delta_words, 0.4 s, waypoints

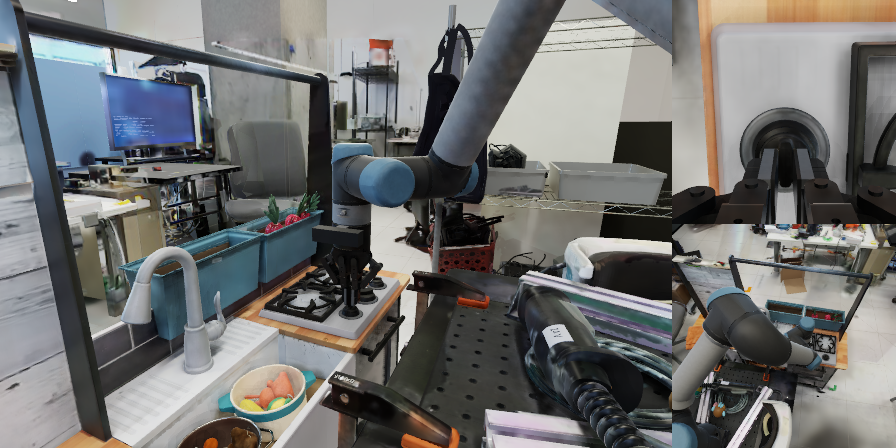R 31 338 731, 0 100 0, -90 0 43, 8. Camera 502, 0 25 97, 100 0 0

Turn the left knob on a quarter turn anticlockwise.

R up 1 ccw 9 close 8
